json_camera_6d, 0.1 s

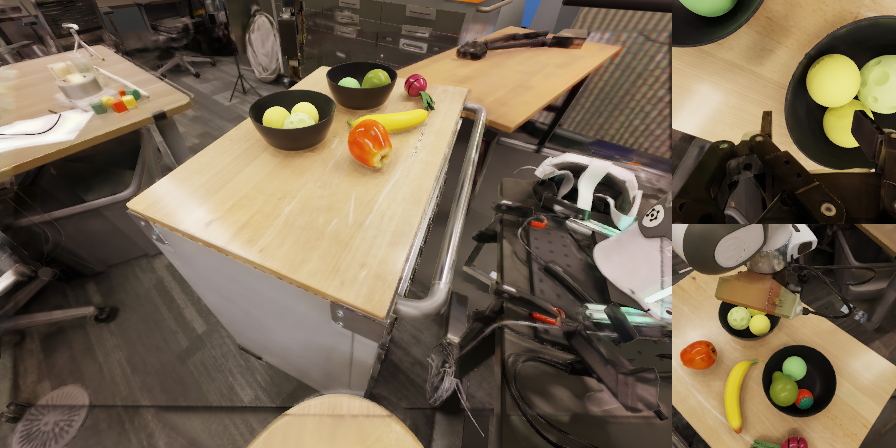R -78 -308 540, 0 67 75, -2 75 -67, 67. Camera 305, -2 -67 -74
{"arm": {"position": [-0.078, -0.308, 0.540], "rotation": [1.000, 0.019, -0.015, -0.024, 0.746, -0.666], "gripper": 0.067}}

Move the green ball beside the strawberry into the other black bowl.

{"arm": {"position": [-0.044, -0.328, 0.551], "rotation": [0.999, -0.032, 0.006, 0.028, 0.744, -0.668], "gripper": 0.068}}
